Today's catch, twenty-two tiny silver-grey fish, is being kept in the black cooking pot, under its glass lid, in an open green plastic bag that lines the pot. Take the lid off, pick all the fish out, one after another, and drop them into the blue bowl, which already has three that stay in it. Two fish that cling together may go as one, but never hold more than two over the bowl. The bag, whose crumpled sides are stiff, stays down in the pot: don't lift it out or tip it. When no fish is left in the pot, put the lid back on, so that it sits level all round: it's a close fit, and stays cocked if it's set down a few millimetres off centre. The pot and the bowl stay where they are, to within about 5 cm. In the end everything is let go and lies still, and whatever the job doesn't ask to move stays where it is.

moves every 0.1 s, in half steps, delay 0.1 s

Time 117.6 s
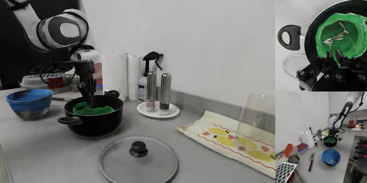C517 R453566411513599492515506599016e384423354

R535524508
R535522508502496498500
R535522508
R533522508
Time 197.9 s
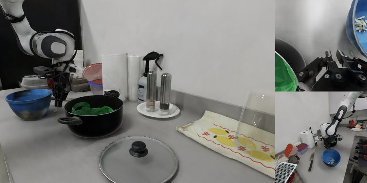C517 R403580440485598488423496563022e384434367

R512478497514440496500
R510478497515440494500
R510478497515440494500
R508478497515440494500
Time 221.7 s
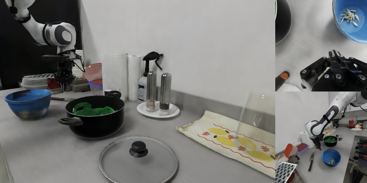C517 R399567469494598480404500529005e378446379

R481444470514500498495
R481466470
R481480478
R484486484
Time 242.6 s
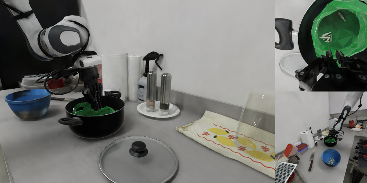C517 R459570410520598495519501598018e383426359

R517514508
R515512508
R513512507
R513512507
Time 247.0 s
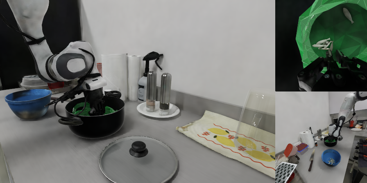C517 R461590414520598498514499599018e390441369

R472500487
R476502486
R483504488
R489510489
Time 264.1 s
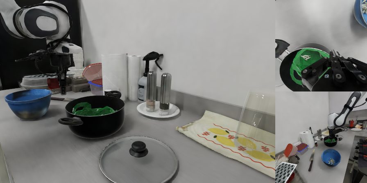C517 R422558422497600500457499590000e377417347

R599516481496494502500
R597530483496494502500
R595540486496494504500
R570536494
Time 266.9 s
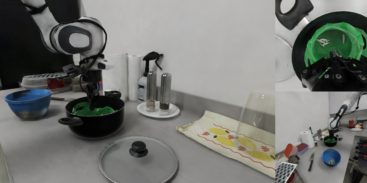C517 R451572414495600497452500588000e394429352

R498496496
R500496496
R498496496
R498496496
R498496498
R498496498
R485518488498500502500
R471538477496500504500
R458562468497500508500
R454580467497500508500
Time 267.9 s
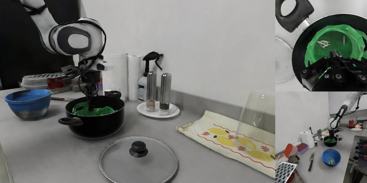C517 R448574412493600495452501587000e394430353

R463592476499500506500
R472598485
R485574494
R494550499
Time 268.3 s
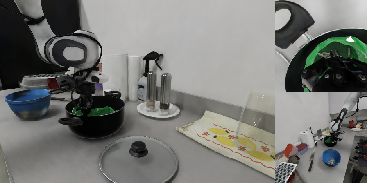C517 R443586408490599493451501587000e396433355

R500526504
R505512506
R507508507
R505508506
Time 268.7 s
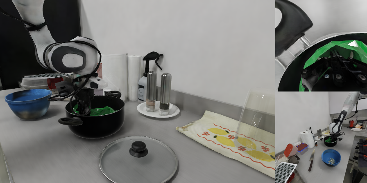C517 R443588408490599494451501587000e398435356

R505512506
R502514504
R502516502
R502516502
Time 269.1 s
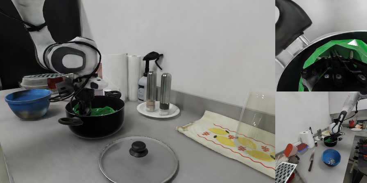C517 R443589408491599494451500587000e398435356

R502516502
R504514502
R513512507
R519508512
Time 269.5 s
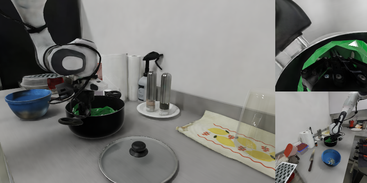C517 R443590408491599494452500587000e399436357

R528506515
R530506517
R530506515
R530506515
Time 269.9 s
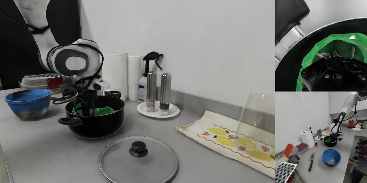C517 R446590410492600496452500588000e399438357

R530506513
R530506513
R523508508496498504500
R515508504496498504500
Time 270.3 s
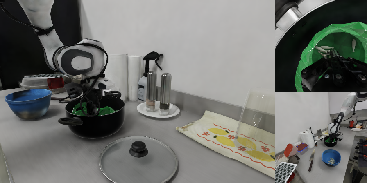C517 R451590413492600496452500588000e401440358

R508484501498496504520
R506460499498496504520
R515438504500498500516
R521420508502498498506
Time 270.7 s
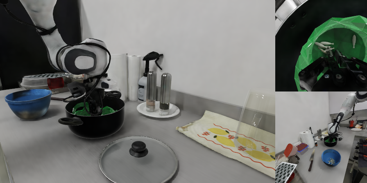C517 R453588415493600496452500588020e401439358

R525410509504498496500
R527408509503498494500
R527412505501498494500
R526418503501498494500
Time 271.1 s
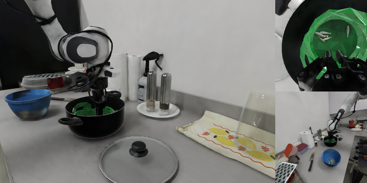C517 R459576418498600500452499588020e398435355

R516442496
R505464491
R497484488
R495494487494496503500
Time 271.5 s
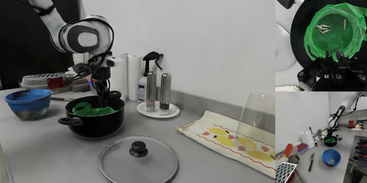C517 R461570420500600502453499588020e396431354

R495496489
R497494490
R500494496
R500494498
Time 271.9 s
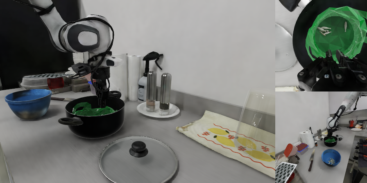C517 R461569418499600499451500587020e396431353

hold
hold
hold
hold
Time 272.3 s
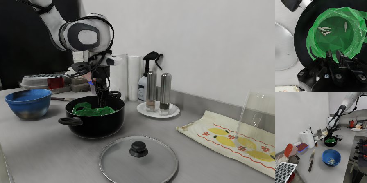C517 R461569418499600499451500587020e396431353

hold
R485516488498492504480
R469528475493482509480
R456540465491472513485
R448548461490466515495
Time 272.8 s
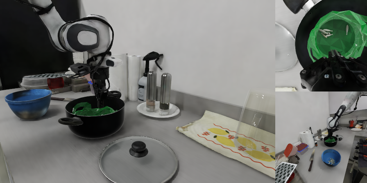C517 R459570416497600497447501585003e396431353

R444552464490464517500
R444554464490464517500
R446560468490464517500
R450562469490466517500
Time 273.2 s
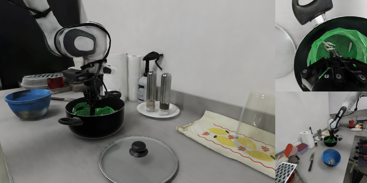C517 R450577408490599488430502572000e397432353

R461570478493476513500
R470576487497486508500
R484560498500494504500
R493542507
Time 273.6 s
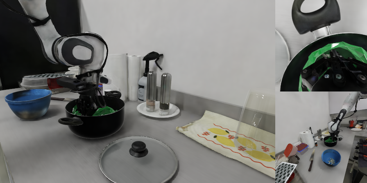C517 R444586403486597482423501564000e399435354

R501526512
R504516516
R506512515
R506512515
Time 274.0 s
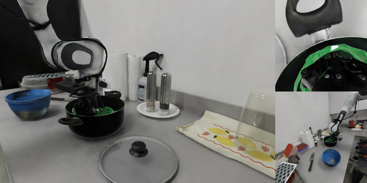C517 R444588403486597482423501564000e400436355

R504516514
R503516510
R503516508
R503514506
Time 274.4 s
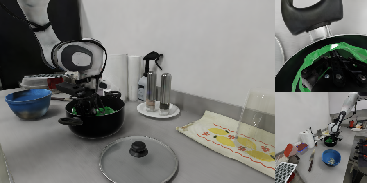C517 R444589403486598483423500564000e401437355

R503512508
R505512508
R510508515
R514506521
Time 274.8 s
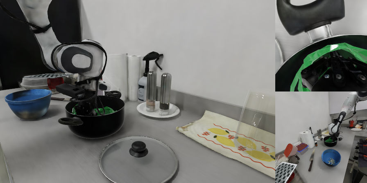C517 R444590403486598483423500564000e401438356

R521504526
R523502530
R523502530
R521504528
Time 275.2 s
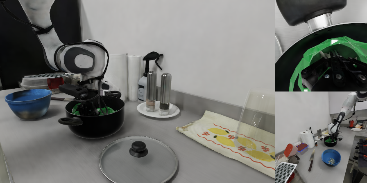C517 R447590407487598485423500564000e402440357

R519504528
R519504528
R519504528
R519506528
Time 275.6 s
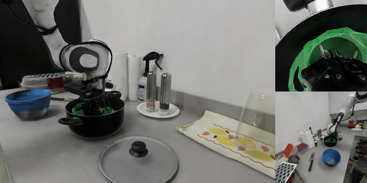C517 R450590411487598485423500564000e403442358

R513504523
R508504515
R503480512496500502520
R501456510498500502520
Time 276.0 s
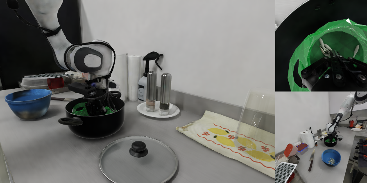C517 R452590413487598485423500564004e404443358

R508436519504500498516
R513418523509500493506
R515408527515500488500
R515406527519502486500
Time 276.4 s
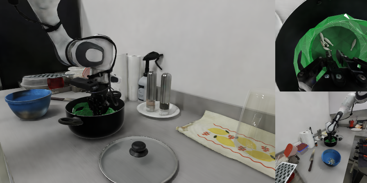C517 R456583417491599489423501564020e402440357

R511412523519502486500
R506418521519502488500
R497442510513502493500
R490462503510502497500
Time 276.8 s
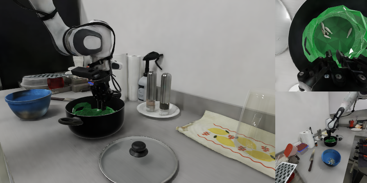C517 R461571422499600497423501564020e399435354

R483480496
R483490496
R483494496
R486492498
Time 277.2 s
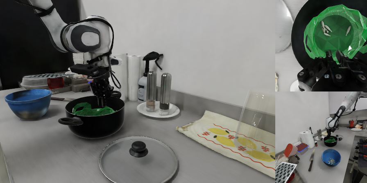C517 R460570422500600499423501564020e398432353

R488490497
R492490499
R496492498
hold
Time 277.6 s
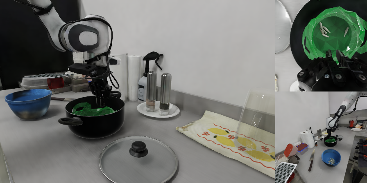C517 R459569421499600500423499564020e397432352

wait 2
R500504502
R502504502
R502504502
R502504502
R502504502
R502504502
R502504502
R500504500500484500500
R500506496500470500500
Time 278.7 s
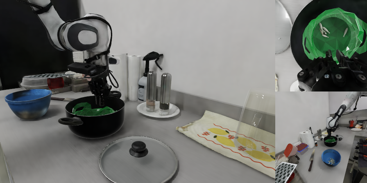C517 R458569421499600500422499563020e397431352

R499506494500458500500
R499508490498452498500
R499508490498448498500
R499508490498448498500
